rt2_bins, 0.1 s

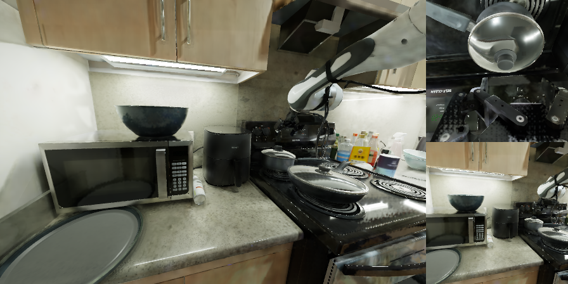R 770 -266 219, 50 -17 -85, 32 95 0, 88. Camera 264 424 335, 88 -43 -21, -43 -90 3

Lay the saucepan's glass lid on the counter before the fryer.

0 133 125 120 127 128 127 0
